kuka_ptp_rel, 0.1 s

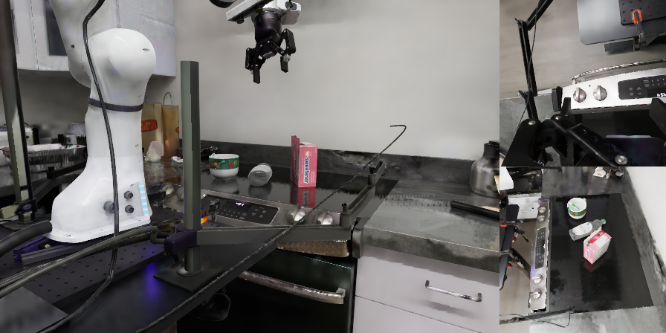R joints -12 -22 -6 -134 -19 99 -4, 335 -196 362, -28 -22 -93, 12 96 -26, 88. Camera -444 -625 295, 83 52 -19, 53 -85 0

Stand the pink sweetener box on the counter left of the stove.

PTP_REL {A1 -0.66, A2 4.86, A3 -0.54, A4 4.09, A5 3.33, A6 -1.33, A7 4.30}
